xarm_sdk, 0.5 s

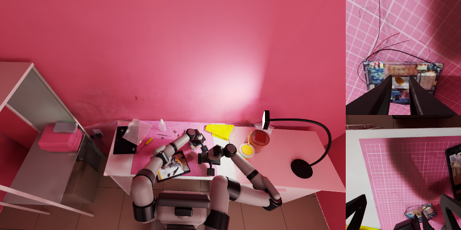R 310 -174 139, 2 2 -100, 1 100 2, 89. L 491 -124 20, 0 0 -100, -50 87 0, 21. Camera -114 31 1275, 57 2 -82, 4 -100 0
right.set_servo_cartesian([310.0, -174.5, 138.7, 178.8, 1.4, 179.2])
right.set_gripper_position(841)
left.set_servo_cartesian([491.3, -123.7, 20.2, -180.0, 0.2, -150.0])
left.set_gripper_position(196)

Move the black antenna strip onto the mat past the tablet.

right.set_servo_cartesian([310.0, -174.6, 138.7, 178.9, 1.4, 179.2])
left.set_servo_cartesian([490.2, -126.2, 54.8, -180.1, 0.4, -149.8])
left.set_gripper_position(208)
